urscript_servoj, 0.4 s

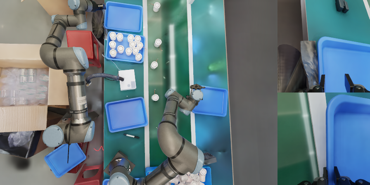R joints -87 -149 -78 -31 70 -31, 788 -418 68, 20 -34 -92, 48 -78 40, 13. L joints -47 -168 -44 -29 58 -6, 884 662 99, 66 -12 -74, 44 -74 52, 35. Camera 377 51 1242, 12 -5 -99, 62 -78 12
servoj([-1.5248, -2.6036, -1.3686, -0.5399, 1.2163, -0.5414]) # right
rq_move(216) # right
servoj([-0.8274, -2.9282, -0.7723, -0.5137, 1.0055, -0.0994]) # left
rq_move(154) # left

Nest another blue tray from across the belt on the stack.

servoj([-1.4818, -2.5372, -1.4129, -0.6677, 1.2416, -0.2945]) # right
rq_move(255) # right
